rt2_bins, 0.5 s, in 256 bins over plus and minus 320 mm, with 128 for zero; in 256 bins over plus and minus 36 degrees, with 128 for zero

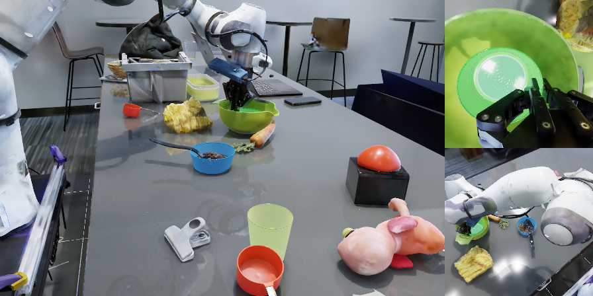R 641 327 55, -10 16 -98, -48 85 19, 9. Camera 265 -880 435, 25 89 -38, 96 -26 1

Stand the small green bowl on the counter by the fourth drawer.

0 128 129 155 68 97 134 255
